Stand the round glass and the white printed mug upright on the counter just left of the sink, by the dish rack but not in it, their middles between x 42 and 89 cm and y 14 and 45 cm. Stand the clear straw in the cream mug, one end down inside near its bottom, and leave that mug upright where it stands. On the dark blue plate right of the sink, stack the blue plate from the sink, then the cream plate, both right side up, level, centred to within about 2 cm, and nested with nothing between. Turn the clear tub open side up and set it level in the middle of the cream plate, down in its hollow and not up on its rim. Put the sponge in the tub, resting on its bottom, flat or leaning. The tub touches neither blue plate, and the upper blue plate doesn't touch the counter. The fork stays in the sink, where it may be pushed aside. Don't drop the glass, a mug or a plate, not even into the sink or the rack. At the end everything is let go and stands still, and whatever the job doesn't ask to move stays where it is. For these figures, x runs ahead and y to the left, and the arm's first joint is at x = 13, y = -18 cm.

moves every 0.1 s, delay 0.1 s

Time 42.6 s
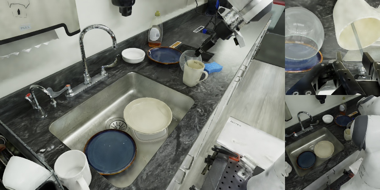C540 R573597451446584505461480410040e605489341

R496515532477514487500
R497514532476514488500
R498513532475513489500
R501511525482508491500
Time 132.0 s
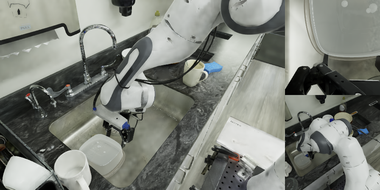C540 R482664368482594472419501558079e559515346

R491504494
R491503494
R491503494
R491503494
R491503494
R491503494
R491503494
R491503494
R491503494
R491503494
R493494495502501499500
R495486496506501497500
R496478496509501495500
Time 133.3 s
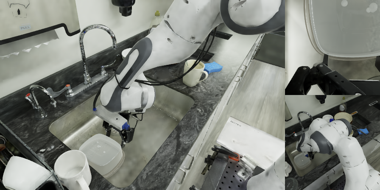C540 R482665368482595473419501558079e558514345

R497470496511500493500
R497465493512500492500
R499463490512501491500
R501463487511501491500
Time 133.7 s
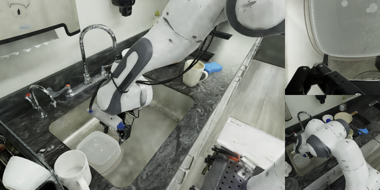C540 R480658369488598484418499558079e558511338

R502464485511501491500
R502466483511501491500
R501468482511501490500
R500470480510501491500
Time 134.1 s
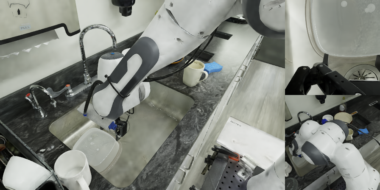C540 R478649367495600495418499558079e558506329

R499472480509501491500
R498475479508501492500
R497477479508500492500
R495480478506500493500
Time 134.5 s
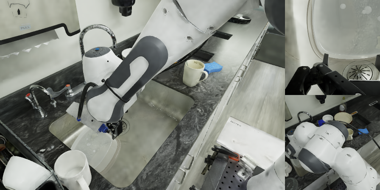C540 R475641362501600503419499559079e560503322

R495482480505500494500
R495485479503500495500
R494487480503500496500
R494490480502500497500
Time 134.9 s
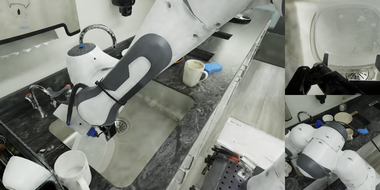C540 R471635356503600505419499558079e560502318

R494492480
R494494481501501498500
R494495483
R494498483500501498500
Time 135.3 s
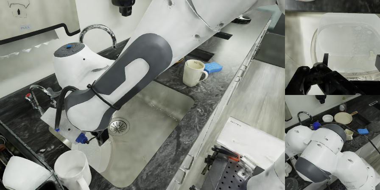C540 R466633348502600505418499558079e560502315

R493499484
R490500486
R488502487500502498500
R492490493
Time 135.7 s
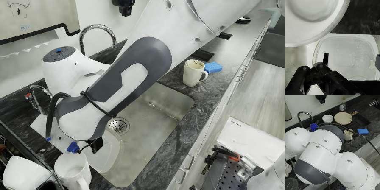C540 R463633340502600504418499557079e559503314

R496479500
R500470507501498500500
R504464511502494502500
R510468515502486504491
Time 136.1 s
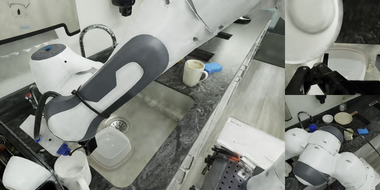C540 R459628338500600503417498556079e560502313

R516475518503480506491
R521484521503476507488
R522491522504475509494
R522494521504474510490
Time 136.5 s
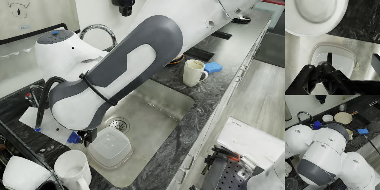C540 R459622341492600503408491537064e565498315

R521494519503473510494
R520494516502473510488
R519493514501473510491
R517494512500474511494
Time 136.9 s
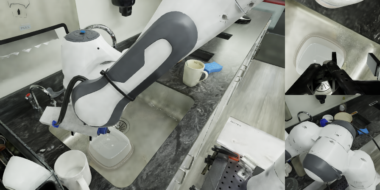C540 R461622345482598501402482511049e569496318

R516494511500474511500
R515495509499474511494
R514496509499474510494
R513497508499474510500
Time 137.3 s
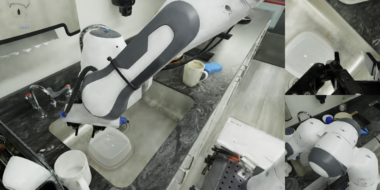C540 R463622346472596492405471485043e572495322

R512498508499474510500
R511498507498474510492
R510500506498474510492
R509502505497473509495
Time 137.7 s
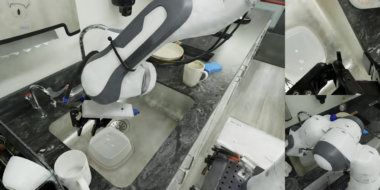C540 R463622346465592480416460463035e574495327

R508504504496473508500
R505504503495473508500
R501504504495473509500
R499504504494474509500
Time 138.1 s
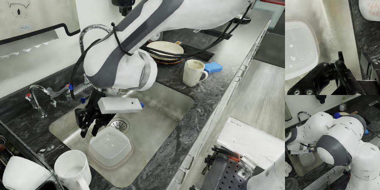C540 R465623345465588467433452443035e574496332

R498505504494474509500
R499504505495482506500
R499503506497489504500
R500502505498495502500
